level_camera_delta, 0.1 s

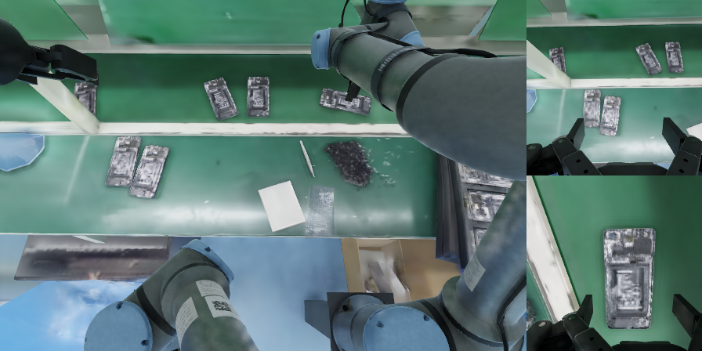R 269 694 587, 0 100 0, 25 0 97, 87. L -303 331 303, -1 88 47, 100 2 -1, 88. Camera 749, 0 92 39, 100 1 0

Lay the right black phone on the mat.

R501527501500500500501
